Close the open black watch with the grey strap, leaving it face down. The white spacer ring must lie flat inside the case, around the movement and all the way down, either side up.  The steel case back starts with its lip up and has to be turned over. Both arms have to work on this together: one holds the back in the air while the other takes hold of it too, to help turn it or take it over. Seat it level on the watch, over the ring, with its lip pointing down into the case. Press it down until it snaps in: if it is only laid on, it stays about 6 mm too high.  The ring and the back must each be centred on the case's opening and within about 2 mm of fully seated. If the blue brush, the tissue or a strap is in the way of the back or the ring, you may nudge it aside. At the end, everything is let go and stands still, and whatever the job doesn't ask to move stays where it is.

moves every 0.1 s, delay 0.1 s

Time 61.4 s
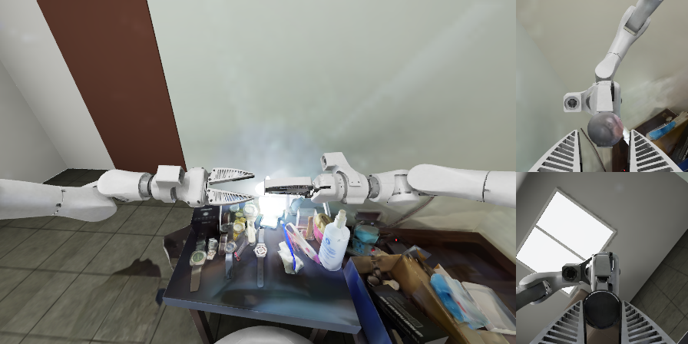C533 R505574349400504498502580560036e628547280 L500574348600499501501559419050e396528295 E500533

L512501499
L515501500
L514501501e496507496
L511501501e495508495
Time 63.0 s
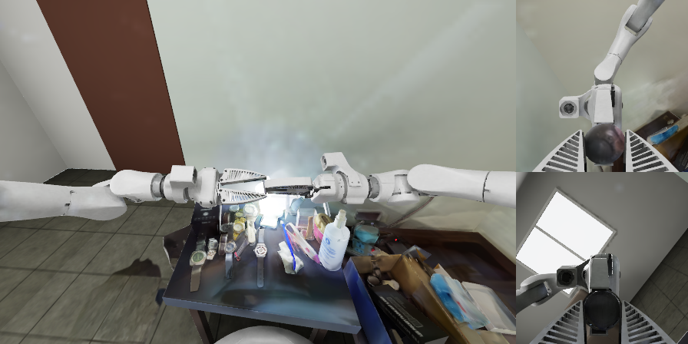C533 R505575349400505498503580560036e628547280 L507574348600499500501559419041e395530295 E500533

L499501501500500500494
L499501501500500500504
hold
hold
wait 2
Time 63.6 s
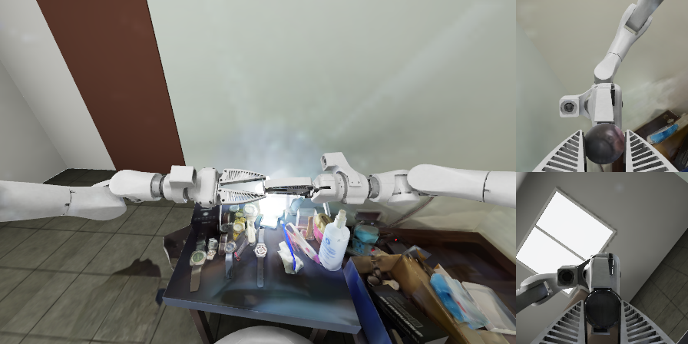C533 R505575349400505498503580560034e628547280 L507574348600499500501559419041e395530295 E500533

hold
R500501500500500500512
R500501500500500500512
R500501501500500500508
hold
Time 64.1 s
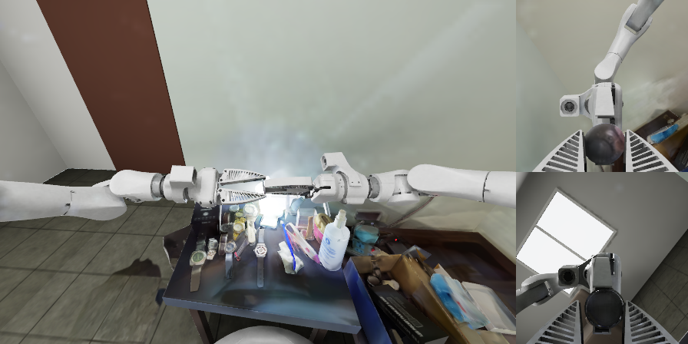C533 R505574349400504498502580560043e628547280 L507574348600499500501559419041e395530295 E500533

hold
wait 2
R500500500500500500510
R500500500500500500510
R500500500500500500506
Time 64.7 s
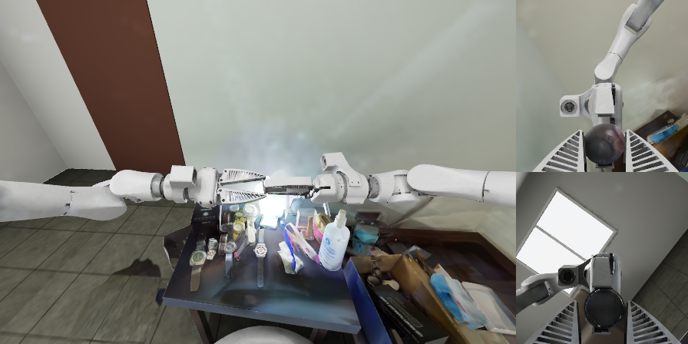C533 R505575349400504498502580560050e628547280 L507574348600499500501559419041e395530295 E500533

hold
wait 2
R508500500
R515500500
R527502501 L494503500
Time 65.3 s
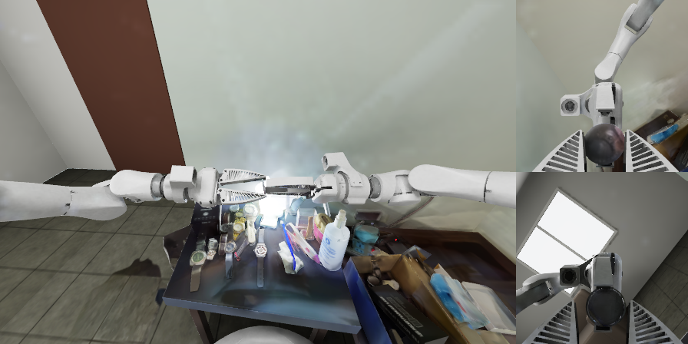C533 R507574348400504498502580560053e629547279 L507574348600499500501559419041e395530295 E500533

R535501502 L487507500
R538501503500501499505 L488519503500500509500
R538501502500501499505 L492528504500500518500e487485484
R536500502500501500505 L496528507501499524500e485476480
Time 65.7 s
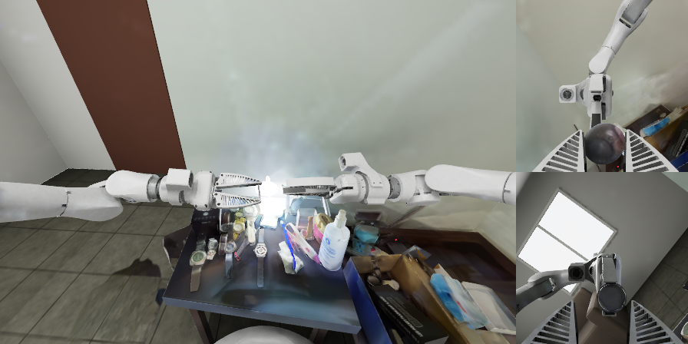C533 R520575348400504498502579561055e630546276 L504580347600507499495558419041e395529294 E500533

R533500502 L498532508500498526500
R527501502 L500529510501499527500
R522501502 L500528510501500527500
R515501501 L501528509501500527500
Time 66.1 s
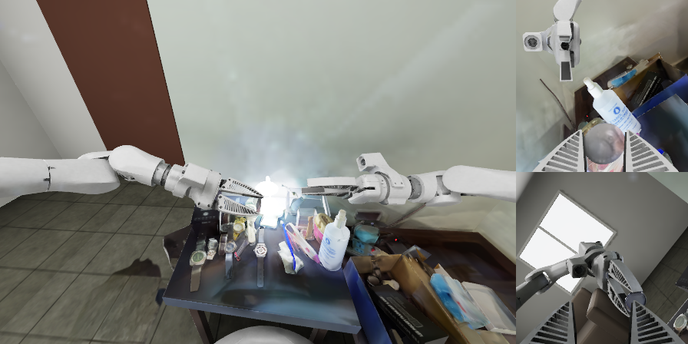C533 R532574348400504498502579561058e631546273 L504594349591542499475552419041e392519289 E500533

R509501501 L502529507502500527500
R504501501 L502529507502500528500
R502500501 L502530507501500528500
L502530507501501528500
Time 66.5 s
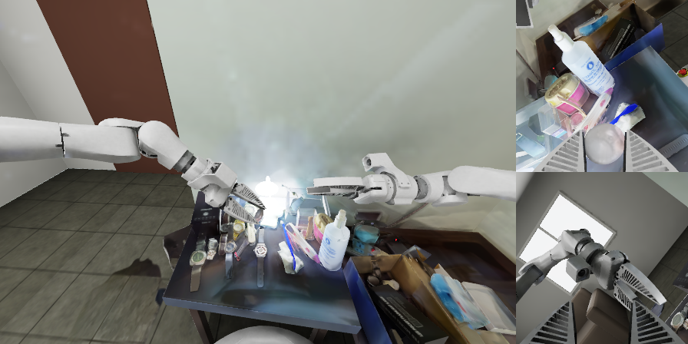C533 R535575349400504498502579561058e632546273 L504607352569573500458540418041e398508293 E500533

L502531506501501528500e544479533
L502531507501501528500e553483535
L502535504500501528500
L502534506501501528500
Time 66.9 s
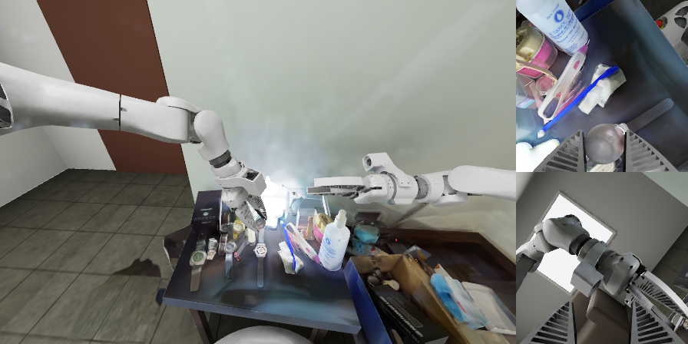C533 R535574349400504498502579561058e632546273 L504619354536593499445520419041e416499305 E500533

L503532505501501528500
L504535504501501520500
L505538502501501512500
L500538502500500506500
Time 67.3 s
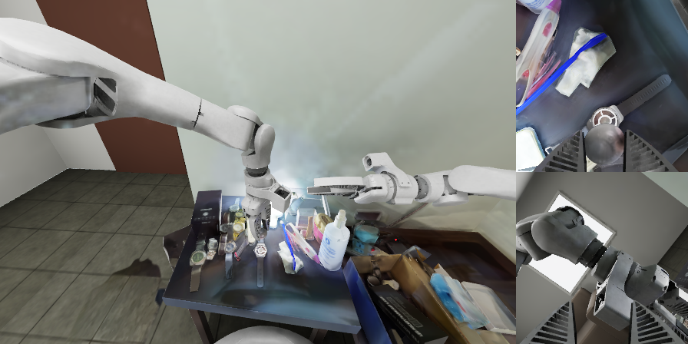C533 R535574349400504498502579561058e632546273 L505633355505600500441503419040e442499315 E500533

L500536503
L500526504e501521507
L500516502e499515504
L498508502
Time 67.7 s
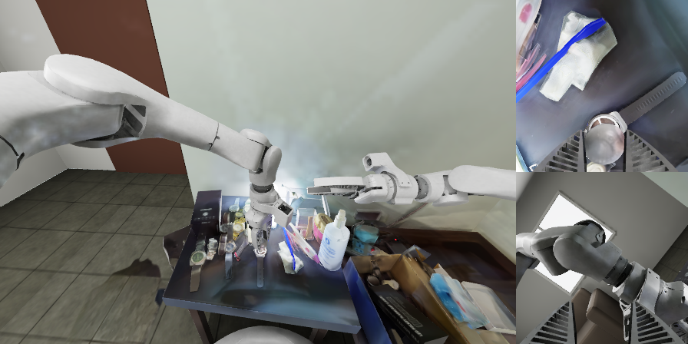C533 R535575349400504498502579561058e632546273 L505645355501600499440500420040e448507318 E500533

L497503505
L498500506
L498500505
L498500505
L498500505
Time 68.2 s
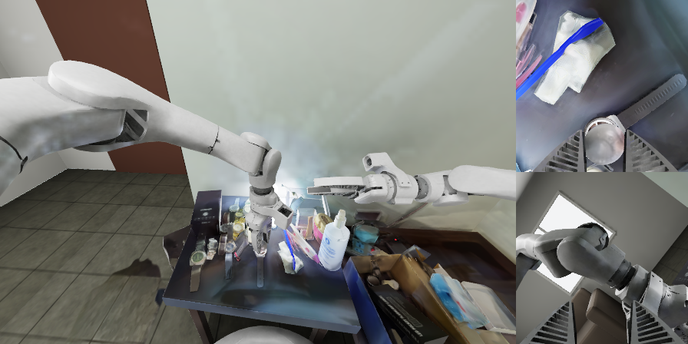C533 R535575349400504498502579561058e632546273 L505646354501600499441500420040e448509319 E500533

L499500504
L499500503
L500500502
hold
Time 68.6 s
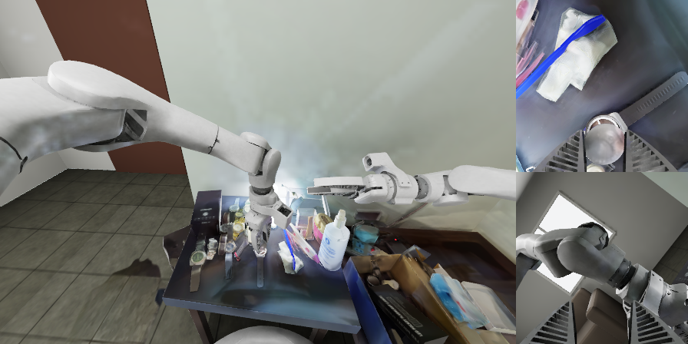C533 R535575349400504498502579561058e632546273 L505646355501600499441500419040e448509319 E500533

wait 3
L500502500
L500505500499500501500
L500508500498500502500
L501511497496500503500
